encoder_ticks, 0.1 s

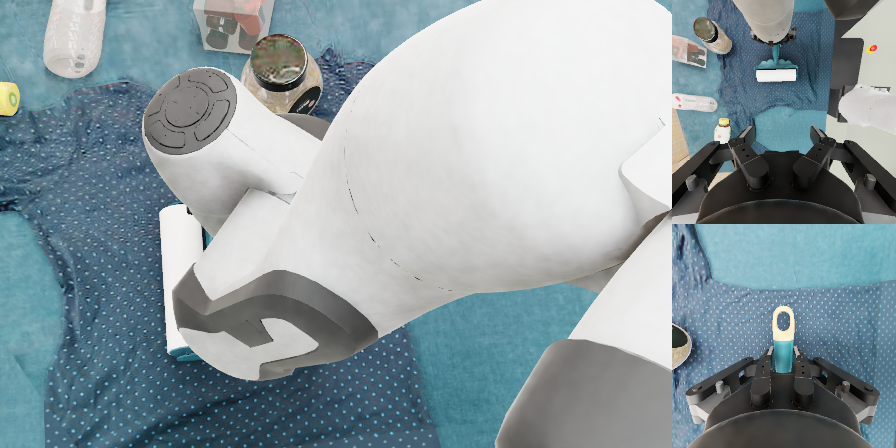R joints 38 15 1 -141 -14 150 94, 363 22 46, 1 -15 -99, -100 -4 0, 27. L joints 0 -40 1 -153 0 113 44, 330 254 307, -1 -2 -100, -100 -4 1, 85. Camera 78 -3 848, 37 -3 -93, -8 -100 0
2480,2218,2055,440,1884,3760,3121,27,2047,1591,2059,304,2043,3328,2549,85

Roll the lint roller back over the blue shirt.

2494,2242,2064,473,1887,3746,3140,0,2047,1591,2059,304,2043,3328,2549,85
